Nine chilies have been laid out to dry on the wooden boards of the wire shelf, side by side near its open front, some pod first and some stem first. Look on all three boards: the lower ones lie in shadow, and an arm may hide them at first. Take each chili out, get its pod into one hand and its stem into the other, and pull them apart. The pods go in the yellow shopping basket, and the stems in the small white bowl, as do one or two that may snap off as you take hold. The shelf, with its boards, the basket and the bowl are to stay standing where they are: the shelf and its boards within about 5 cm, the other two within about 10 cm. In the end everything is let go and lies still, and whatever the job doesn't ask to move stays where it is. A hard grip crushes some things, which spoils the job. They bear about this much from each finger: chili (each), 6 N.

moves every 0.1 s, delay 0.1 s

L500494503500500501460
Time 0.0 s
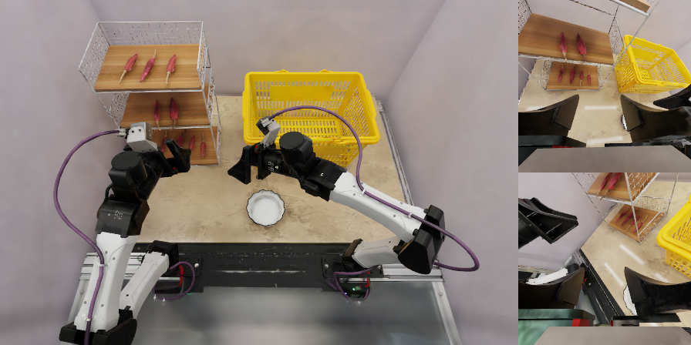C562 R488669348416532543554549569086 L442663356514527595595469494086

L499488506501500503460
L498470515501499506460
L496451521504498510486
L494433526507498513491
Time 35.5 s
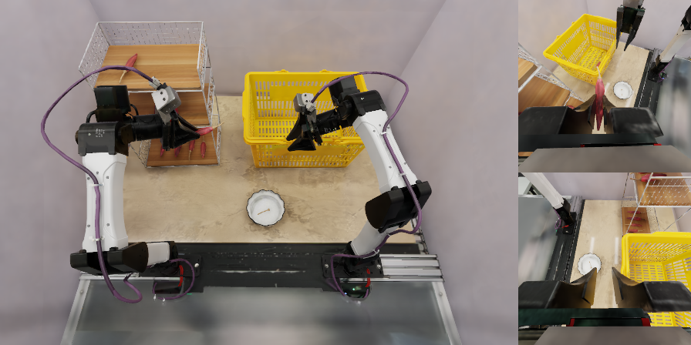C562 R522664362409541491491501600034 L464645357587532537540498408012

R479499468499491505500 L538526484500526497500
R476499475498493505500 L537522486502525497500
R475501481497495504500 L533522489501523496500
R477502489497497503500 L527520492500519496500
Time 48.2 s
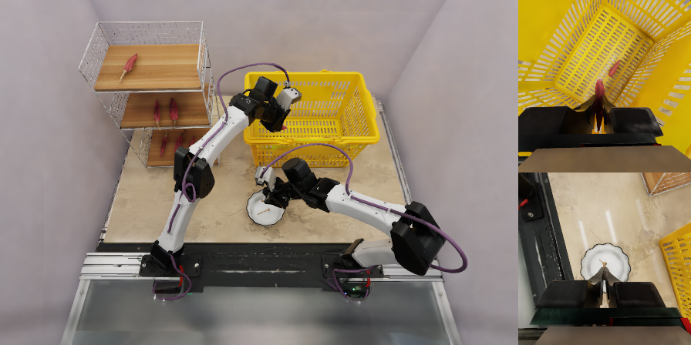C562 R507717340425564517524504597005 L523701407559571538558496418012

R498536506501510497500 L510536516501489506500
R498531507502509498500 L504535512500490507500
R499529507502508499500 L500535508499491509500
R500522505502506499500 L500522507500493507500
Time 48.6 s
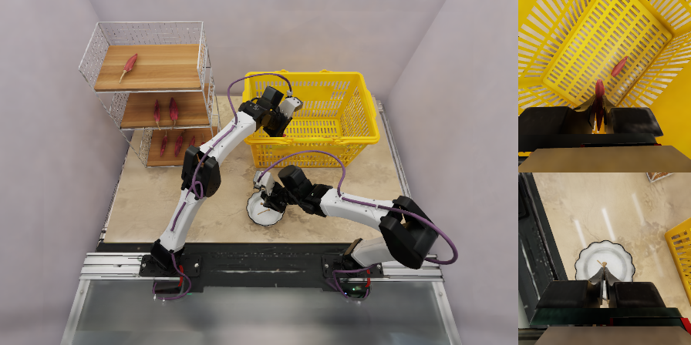C562 R507724340427566521530503595005 L524713408552576538563496422012

R500520504502506500500 L495521503499494508500
R501519503503505500500 L493518500498494509500
R501520502502504499500 L492516499498495509500
R502521502502504499500 L491517499498496509500
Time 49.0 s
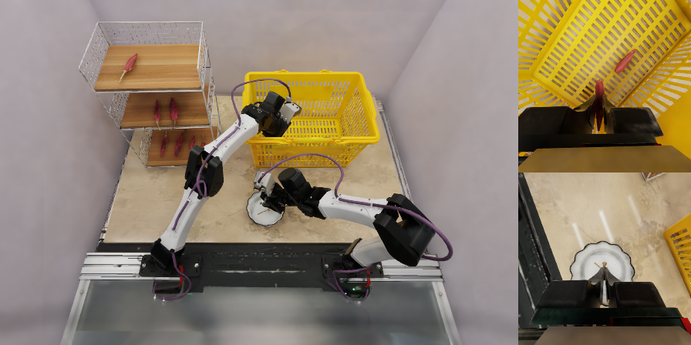C562 R506727342427564525534502594005 L522722408545582536567496426012

R502519502501504499500 L491517498498496509500
R503518501502504499500 L491515498498497509500
R503517501501503499500 L492511500500497508500
R503516500501503498500 L493509501500497507500
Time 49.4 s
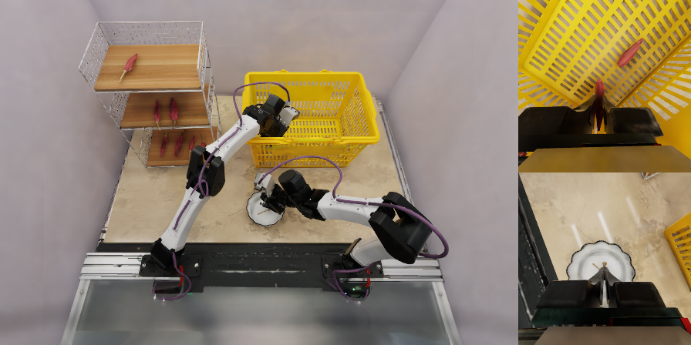C562 R506729342427562527536501593005 L520726406540586532568496427012

R503515500501503498500 L493508501500497507500
R504515499500503498500 L493508501500497507500
R505516499500503498500 L493508502501497506500
R505516498500503497500 L493507502501498506500
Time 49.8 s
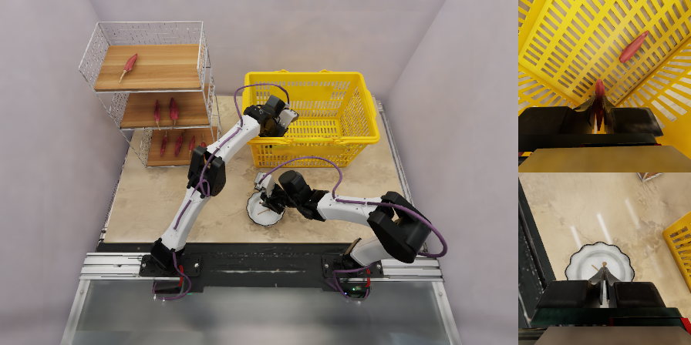C562 R506730343426561528536501593005 L518728404537588530569496428012

R504514498500502497500 L494506503501498506500
R502509499 L494506502501498506500
R502507499 L496505503502498505500
R502507499 L497504505503498504500
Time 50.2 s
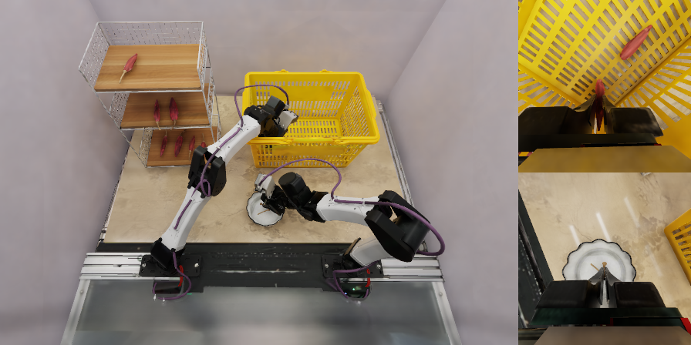C562 R507732343427562529537500593005 L517729403535590528569496428012

R502505499 L497503506503498504500
R501503500 L498503505503498504500
L498502505503498503500
L499501504502499502500
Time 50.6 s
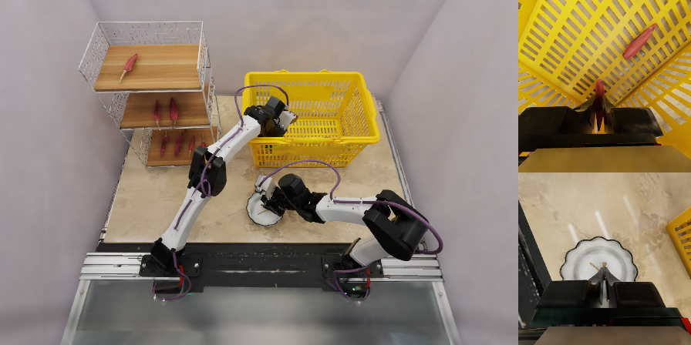C562 R507733343428563530538499592005 L516729404532590529570498429012

L501499502
L502499501
L502499500
L502499499
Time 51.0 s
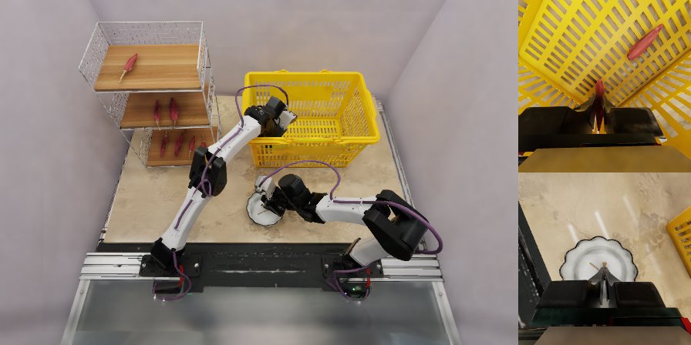C562 R507733343428563530538499592005 L516730405531590531571500429012

L502499499
L502500498
hold
hold
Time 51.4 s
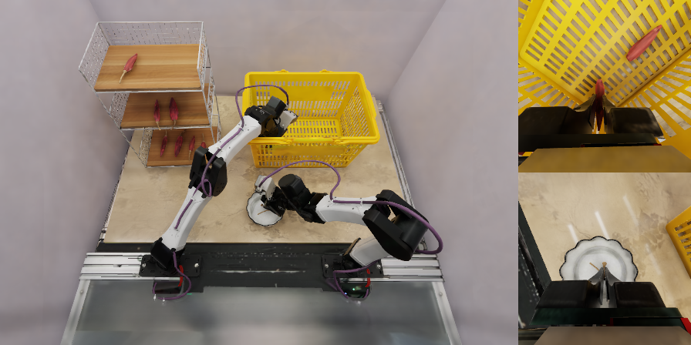C562 R507733343428563530538499592005 L516729405531590531571500429012

hold
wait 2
R500500500499500500517 L499501500500500500522
R500500500499500500517 L500500499500500500522
R500500500499500500513 L500501499500500500516
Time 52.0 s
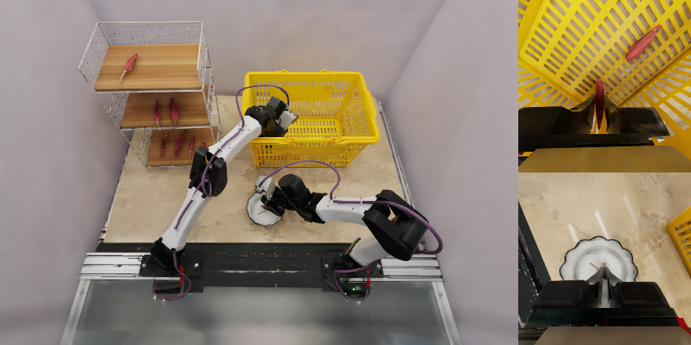C562 R507733342429563530538499592014 L516729405531590531571500429025

L499501500
hold
hold
hold
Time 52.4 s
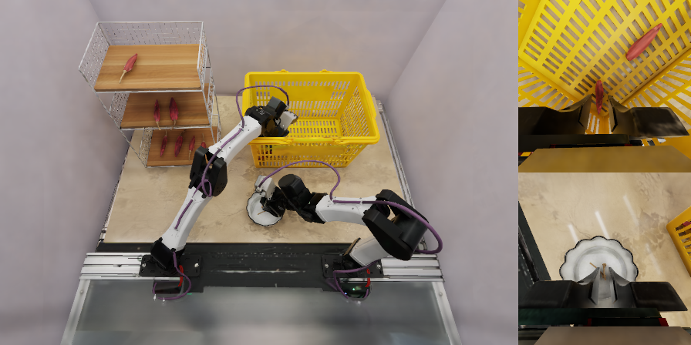C562 R507733342428563530538500592021 L516730405531590531571500429033

R497493497498501500500 L503495503502500498500
R495486496497502501500 L507490507504500496500
R500470496498502504500 L514478513509499492500
R505452497501502508500 L520466519513499489500
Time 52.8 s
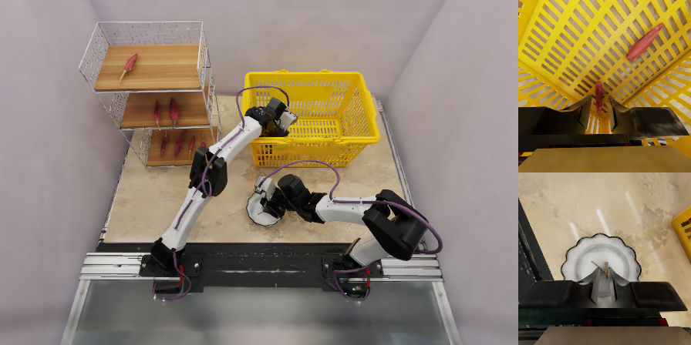C562 R508734341430565528539503592021 L516731405531590531571500429033

R510449498504501510500 L521453519515499487500
R513455498505500509500 L520437519517498485500
R517470497504499507500 L518426518519498484500
R515487496502499502500 L514434515516498487500
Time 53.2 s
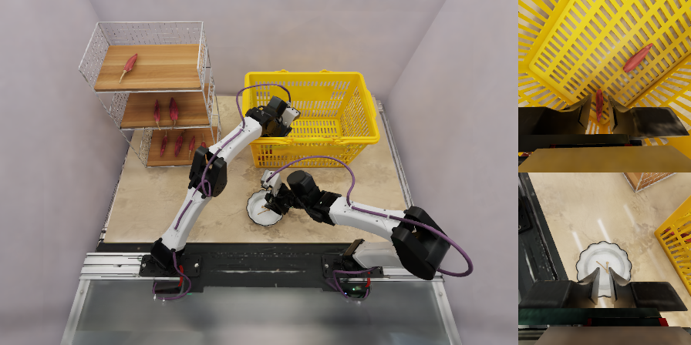C562 R509719340423556531539503592021 L521726409537584539571501430033

R516492494502499502500 L509433511515498488488
R517492494503498502500 L505437507513498490488
R520489494504499503500 L501435503512497491491
R516488496505499503500 L500441502510497492500
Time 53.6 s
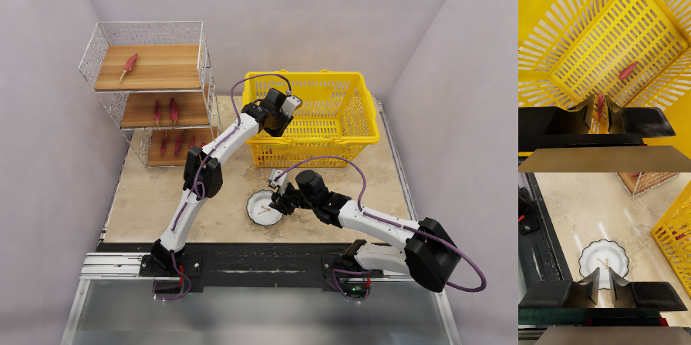C562 R513716339421553531539504592021 L523713411544576548572502431022

R512490496504498502500 L494439498510497493500
R510496497503498501500 L489440494510497494500
R511499497 L485439491509497495500
R509500498 L481437488509496495500
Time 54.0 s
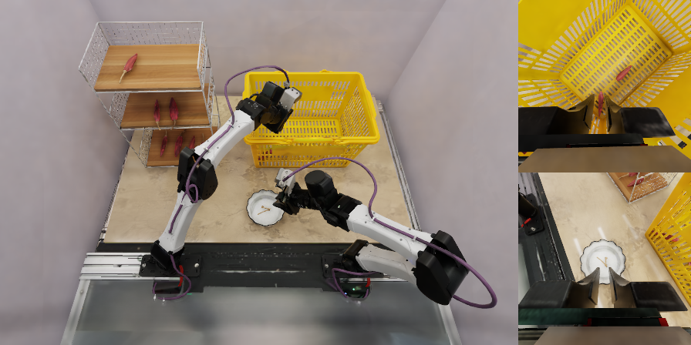C562 R516712338419549533539502592021 L522701410547571552573502432022

R506499498 L478437487509496495500
R504501499 L472445482507496497500
R504502500 L469450481506496498500
R504501501 L467455480505495499500
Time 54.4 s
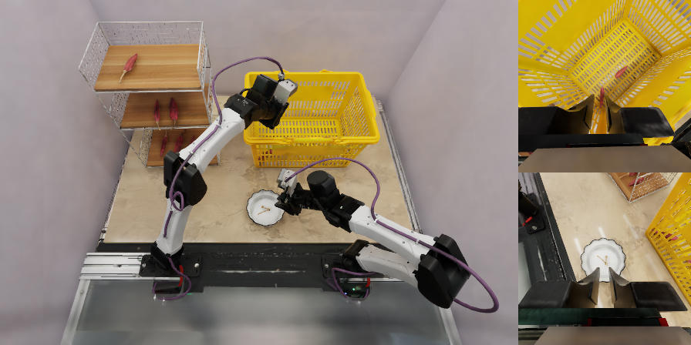C562 R517711338419549532538503592021 L517687405548567557574503433022

R504501501 L465459479504495500500
R503501500 L462463479503495500500
R502500500 L459465479503494500500
L456467480503494500500
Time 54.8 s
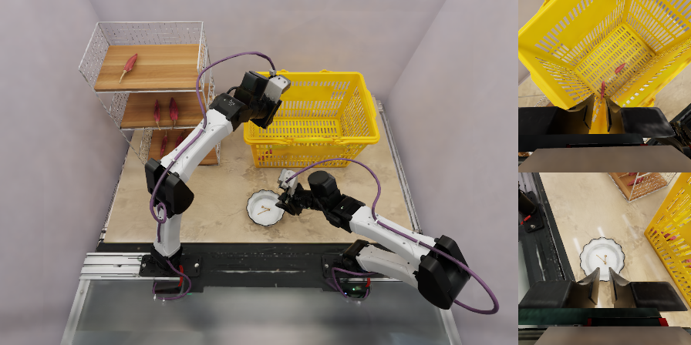C562 R518712338419549532538501593021 L510676397548564559575505434022

L455467480504493500500
L456468481505493500500
L456469481505493499500
L456470482505493499500
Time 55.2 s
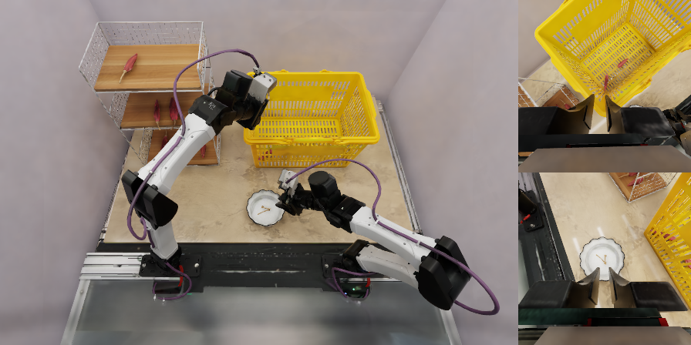C562 R518711338419549532538501593021 L500668390546562563578506437022

L455471483505493499500
L454472484506492499500
L454474484506492499500
L453476485506492498500
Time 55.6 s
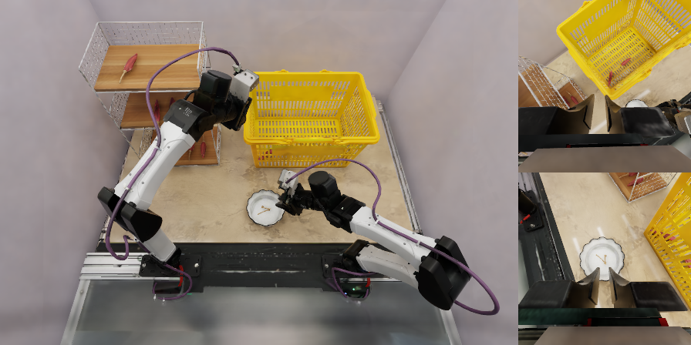C562 R518712338419549533538501593021 L488660384545558568581506442022

L453475487506492498500
L453476489506492498500
L454477491506492498500
L455480492505493498500
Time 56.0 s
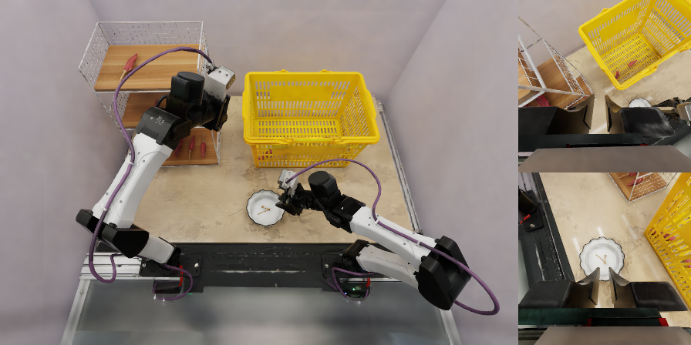C562 R518712338419549533538501593021 L476653381541553575586507449022

L455481493504494498500
L456482495504494497500
L457482495504495497500
L458482496505496497500
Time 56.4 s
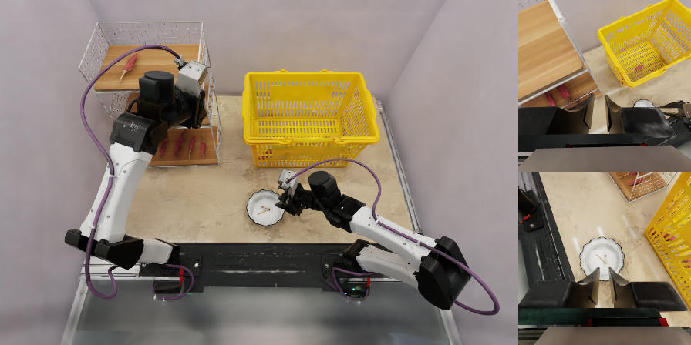C562 R518712338419549533538501593021 L460646379534547581591505459022

L458481497505496497500
L459481499505496498500
L460480500506496498500
L461477501507497498500
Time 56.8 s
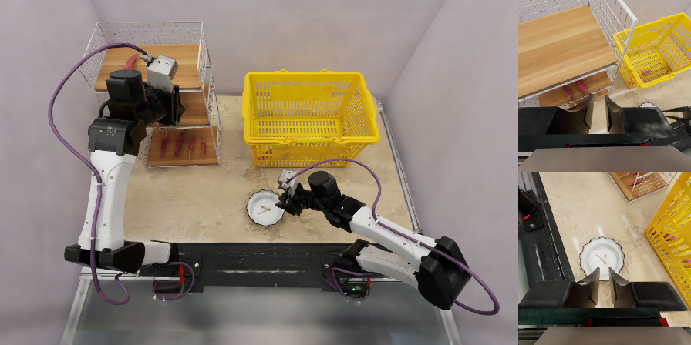C562 R518712338419549533538501593021 L446642379528543586595502468022

L460472501509497497500
L461468501511497498500
L462468502511497498500
L463468505512498499500
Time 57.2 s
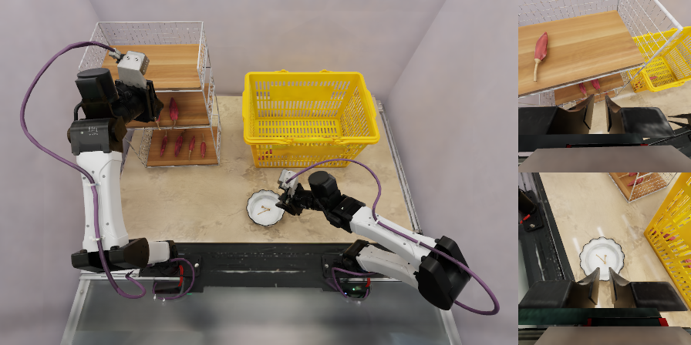C562 R518712338419549533538501593021 L432639380522540589597498477022

L461467507513497499500
L461470510513497500500
L465474511511498501500
L473476511510500501500
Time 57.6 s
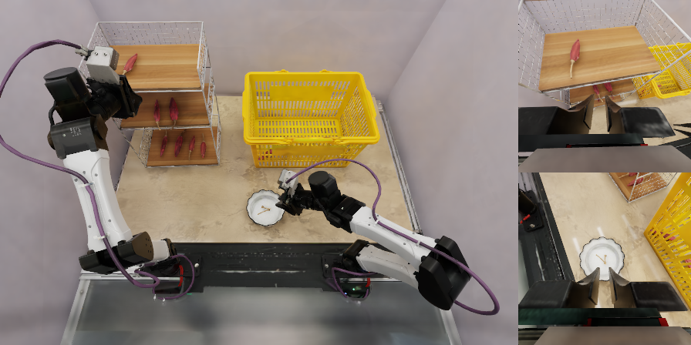C562 R518712338419549533538501593021 L419634381516533593599496485022

L478477509510500502500
L481478508509500502500
L482479506508500502500
L483481506507500502500
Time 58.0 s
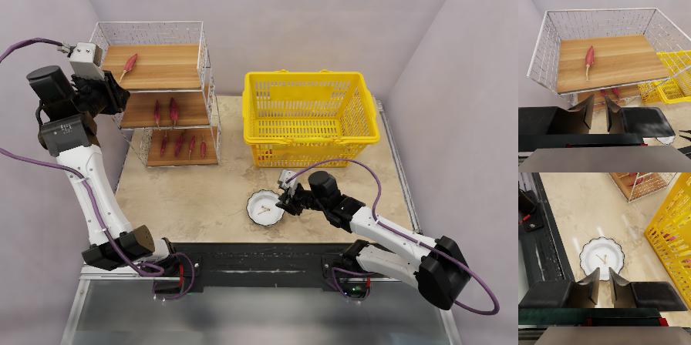C562 R518712338419549533538501593021 L412632383514528595599495487022

L485483506507500502500
L488484505506500502500
L489484504506500502500
L488485504506500502500
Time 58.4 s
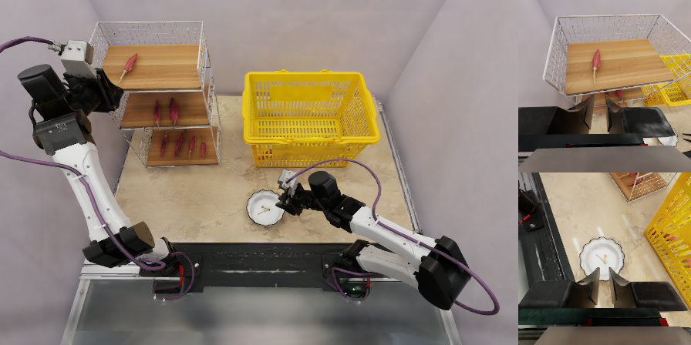C562 R518712338419549533538501593021 L408631384513526596599495488022

L486485504506499502500
L489485504505499502500
L492486504505500502500
L495488503504500501500
